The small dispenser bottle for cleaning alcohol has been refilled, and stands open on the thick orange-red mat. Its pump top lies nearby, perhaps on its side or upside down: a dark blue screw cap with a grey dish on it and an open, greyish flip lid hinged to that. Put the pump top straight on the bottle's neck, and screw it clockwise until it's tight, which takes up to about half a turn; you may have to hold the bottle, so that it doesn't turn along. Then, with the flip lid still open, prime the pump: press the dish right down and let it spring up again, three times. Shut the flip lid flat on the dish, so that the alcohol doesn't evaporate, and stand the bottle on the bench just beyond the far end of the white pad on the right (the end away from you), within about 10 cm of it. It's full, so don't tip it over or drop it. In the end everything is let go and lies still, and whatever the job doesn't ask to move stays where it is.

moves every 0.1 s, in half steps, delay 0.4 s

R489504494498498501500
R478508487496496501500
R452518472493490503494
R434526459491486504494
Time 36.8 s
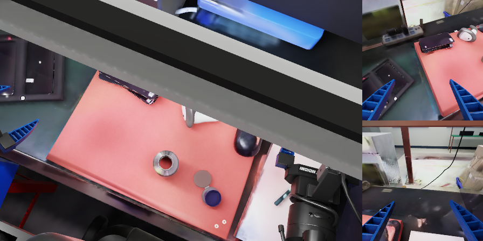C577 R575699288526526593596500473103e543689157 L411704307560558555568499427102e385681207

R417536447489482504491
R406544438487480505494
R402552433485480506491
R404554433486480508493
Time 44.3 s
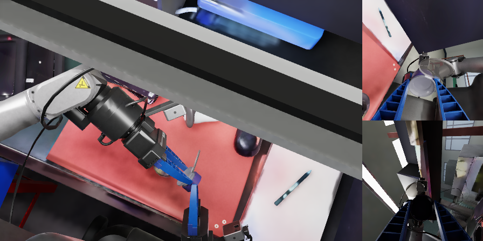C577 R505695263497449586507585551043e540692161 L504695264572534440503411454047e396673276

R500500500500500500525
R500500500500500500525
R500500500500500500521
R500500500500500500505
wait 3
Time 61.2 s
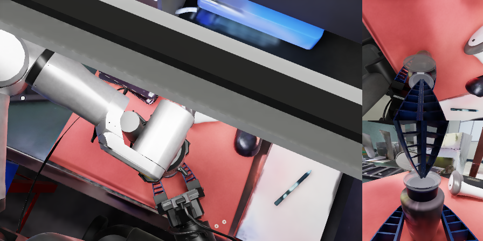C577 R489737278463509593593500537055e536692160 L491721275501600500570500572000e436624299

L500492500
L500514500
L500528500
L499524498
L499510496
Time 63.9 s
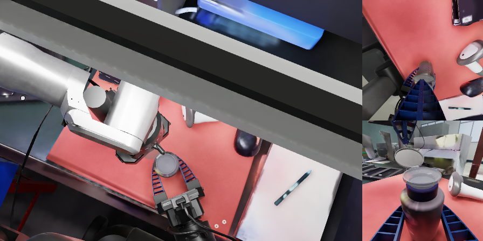C577 R489736278463509593593500537055e536692160 L480710285501600500570500571000e421617298

L513480484
L525462477
L532462472
L540472465
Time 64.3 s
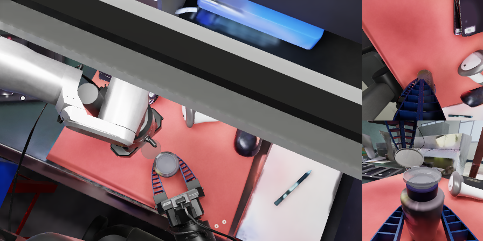C577 R489736278463509593593500537055e536692160 L476718287500600499569500572000e418620298

L543482461
L542498460
L543510461
L534526471
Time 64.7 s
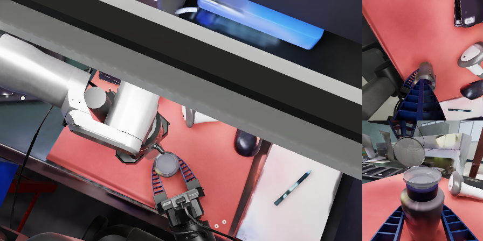C577 R489736278463509593593500537055e536692160 L482711282500600499569500572000e424618298

L526534479
L510536487
L505532491
L501524497
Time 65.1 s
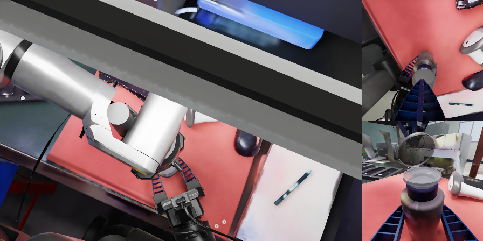C577 R489736278463509593593500537055e536692160 L490712275501600500570500572000e432619298

L499516498
L500508500
L500504500
L500492500
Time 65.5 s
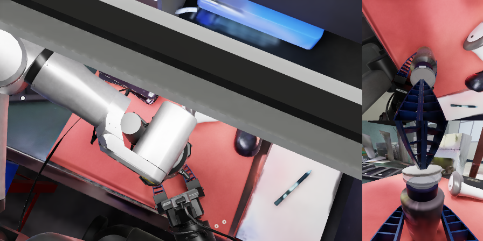C577 R489736278463509593593500537055e536692160 L492718273501600500570500572000e437622298

L498482501
L481470516502500499514
L466462529502500499509
R500500500500500500519 L438468549500500500523
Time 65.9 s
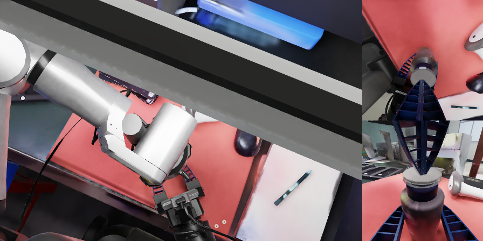C577 R489737278463509593593500537055e536692160 L492719273500600499570500572000e436623299

R500500500500500500519 L417476563500500500517
R500500500500500500515 L407486569501496502528
L406490566501498502519
Re510500504 L430494547498498501516
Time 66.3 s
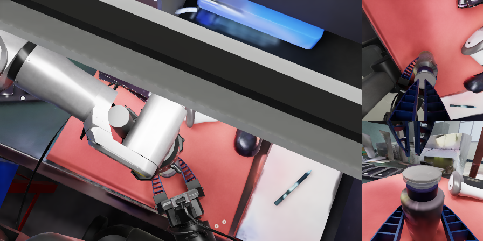C577 R489737278463509593593500537057e536692160 L485712278501600500571500571015e426619298

Re510500504 L454496529498496501508
L480498514
L491500506
hold
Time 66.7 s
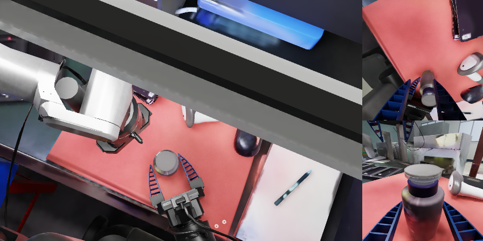C577 R490737278464509593593500536072e537692160 L468710291500600500570500571045e409616295

hold
hold
hold
hold
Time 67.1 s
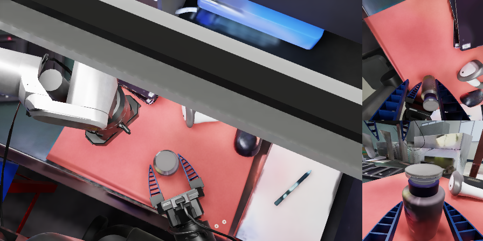C577 R489737278463509593593500537072e537692160 L465709293500600500570500572049e405615293

hold
R500488500495494498500
R500476500487488494500
R501464504487486494500
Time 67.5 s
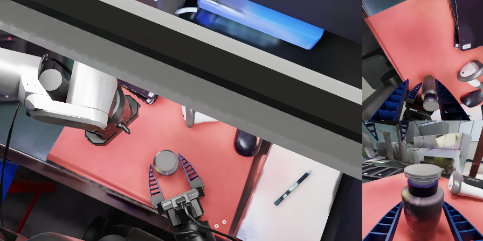C577 R489737278464509593593500537072e539692160 L465709293500600500570500572049e405615293

R499462503487486494500
R499476503492490497460
R499486503499496498460
R500500500500500500460
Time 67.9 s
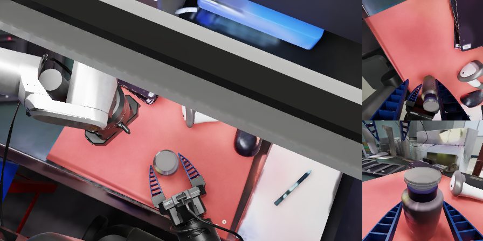C577 R489734278458517589591500543072e544690160 L465709293500600500570500572049e405615293

R500500500500500500460
R500500500500500500460
R500500500500500500460
R500494500
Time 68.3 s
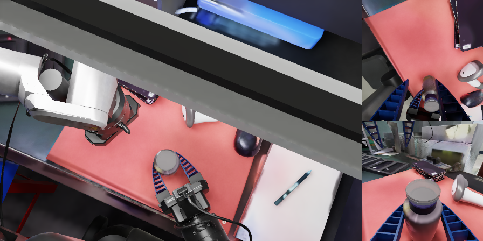C577 R489731278455521587589500546055e550689161 L465709293500600500570500572049e405615293

R503490501
R522476500500506500490
R540468499500512500490
R569458496500520500490
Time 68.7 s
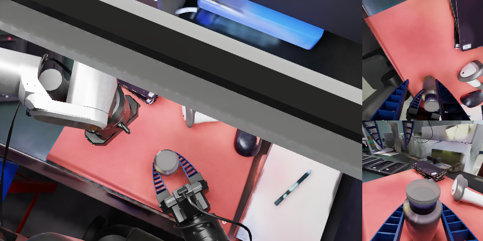C577 R489730278455521587589500546055e550689161 L465709293500600500570500572049e405615293

R590454492500526500490
R608460489502530499490
R617468486500534500490
R624482487500536500490
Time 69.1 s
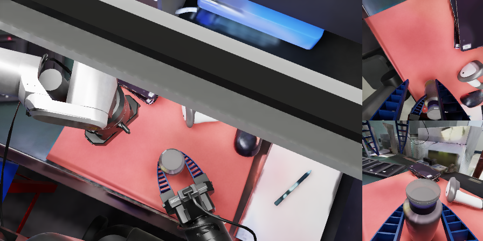C577 R496725278461521590592500540055e548687155 L465709293500600500570500572049e405615293

R627486488500536500490
R629494488500536500490
R629492488500536500490
R624496493500534500490
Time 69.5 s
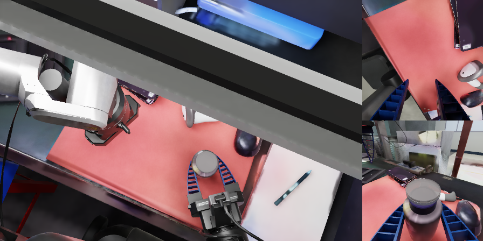C577 R519718276482521596598500518055e543682145 L465709293500600500570500572049e405615293

R621498501500532500490
R615508523500528500490
R609514541500524500490
R602516561502518499490
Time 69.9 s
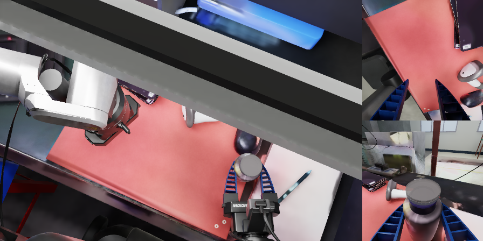C577 R544717274506521598600500494055e536681142 L465709293500600500570500572049e405615293

R600518572502516499490
R598520579502514499490
R595520581502514499490
R591526576502514499490
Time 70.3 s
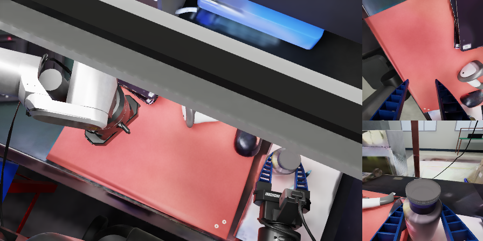C577 R565720281522522595597500478055e534687151 L465709293500600500570500572049e405615293

R585528572503512501490
R567542555500510500490
R550554540500508500490
R526564522
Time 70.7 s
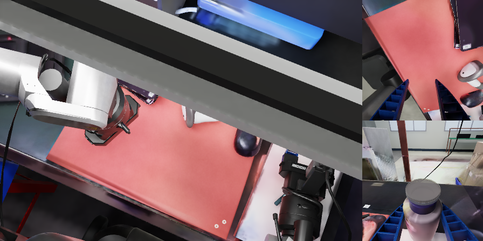C577 R581725294530521593595500469055e539693165 L465709293500600500570500572049e404615293

R513562510
R503546503
R499532503
R499516503
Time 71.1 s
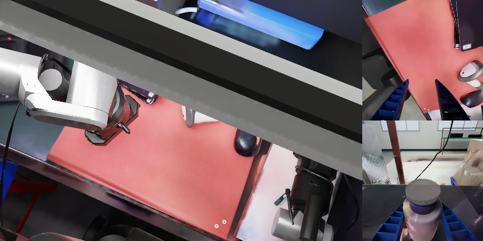C577 R594736304536521591593500463055e543696181 L465709293500600500570500572049e404615293

R499510503
hold
hold
hold
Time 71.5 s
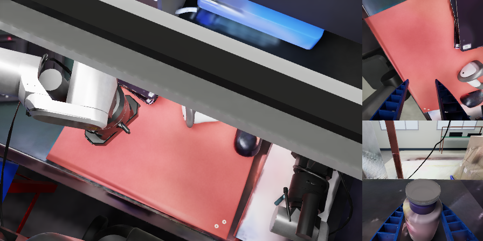C577 R594743304536521591593500463055e544696185 L465709293500600500570500572049e404615293

hold
R500498500500500500531
R500500500500500500531
R500500500500500500527
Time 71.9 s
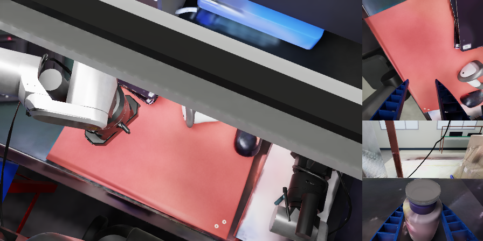C577 R594744305536521591593500463055e544696185 L465709293500600500570500572049e404615293

R499502498500500500508
hold
hold
hold
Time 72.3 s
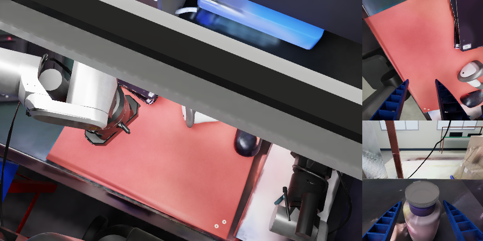C577 R594743305536521591593500463081e544696186 L465709293500600500570500572049e404615293

hold
R495496487
R490488476
R480470450
R472456429
R471444421
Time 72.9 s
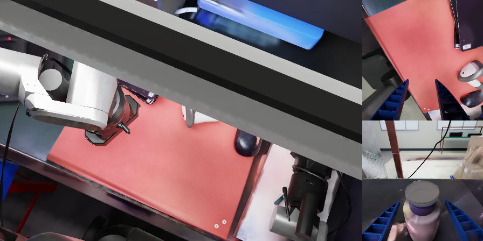C577 R594743304536521591593500463085e543696183 L465709293500600500570500572049e404615293

R472436425
R481448447
R488464464
R496482484
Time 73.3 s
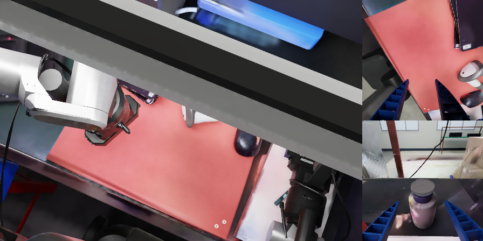C577 R589735292536521591593500463085e539695171 L465709293500600500570500572049e404615293

R498494494
hold
hold
hold
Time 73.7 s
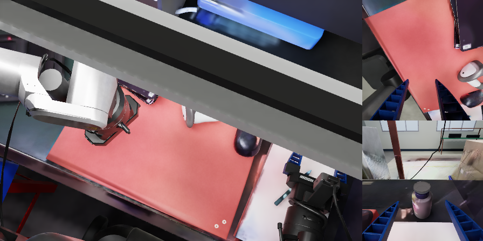C577 R586728285536521591593500463085e536692161 L465709293500600500570500572049e404615293

hold
hold
hold
hold
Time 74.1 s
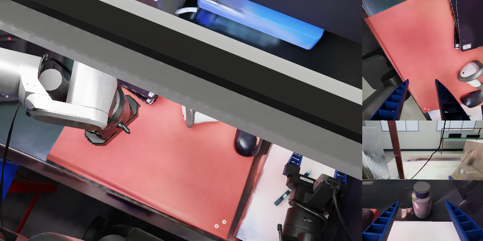C577 R586728284536521591593500463085e535692160 L465709293500600500570500572049e404615293

hold
hold
hold
hold
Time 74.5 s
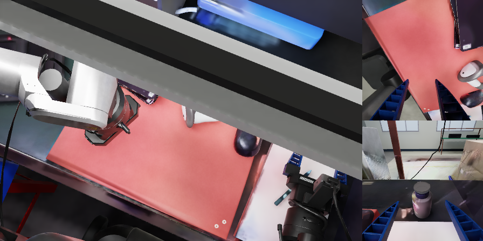C577 R586728284536521591593500463085e535692160 L465709293500600500570500572049e404615293

hold
hold
hold
hold
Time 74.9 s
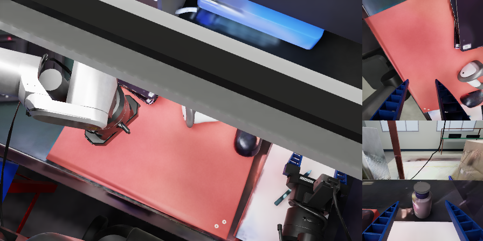C577 R586728284536521591593500463085e535692160 L465709293500600500570500572049e404615293

done
